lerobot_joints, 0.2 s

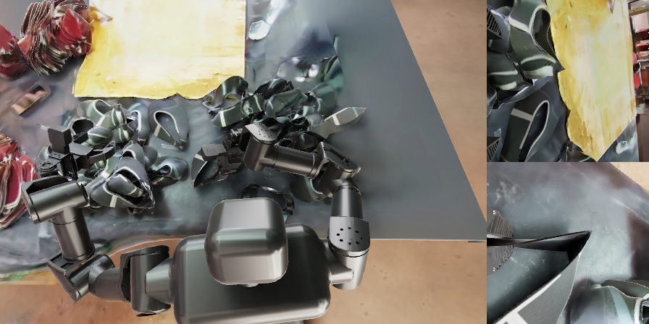R joints -56 -21 68 -107 -2 57 78, 346 78 35, -29 44 -85, 93 33 -15, 5. L joints -7 47 33 -127 15 80 -56, 472 440 217, 75 -31 -58, -38 -92 -1, 94. Camera 11 -1 1109, 34 -2 -94, -11 -99 -2
{"right_j1.pos": -56.3, "right_j2.pos": -20.9, "right_j3.pos": 68.4, "right_j4.pos": -106.8, "right_j5.pos": -1.6, "right_j6.pos": 57.1, "right_j7.pos": 77.6, "right_grip.pos": 5, "left_j1.pos": -6.6, "left_j2.pos": 46.9, "left_j3.pos": 32.8, "left_j4.pos": -126.5, "left_j5.pos": 15.1, "left_j6.pos": 80.4, "left_j7.pos": -55.9, "left_grip.pos": 100}

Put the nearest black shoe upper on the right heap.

{"right_j1.pos": -57.7, "right_j2.pos": -19.0, "right_j3.pos": 68.5, "right_j4.pos": -103.9, "right_j5.pos": -1.6, "right_j6.pos": 56.4, "right_j7.pos": 78.3, "right_grip.pos": 0, "left_j1.pos": -6.6, "left_j2.pos": 46.9, "left_j3.pos": 32.8, "left_j4.pos": -126.5, "left_j5.pos": 15.1, "left_j6.pos": 80.4, "left_j7.pos": -55.9, "left_grip.pos": 100}
